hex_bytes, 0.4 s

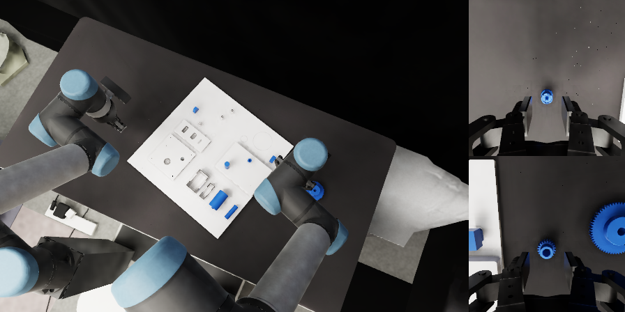R 174 1074 200, -1 100 -1, 77 0 -64, 35. L -375 1078 375, 0 100 0, 77 0 -64, 30. Camera 1130, 0 97 24, 100 0 0

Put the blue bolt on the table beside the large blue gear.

8067FC7FC800800800982800800800800800800A55
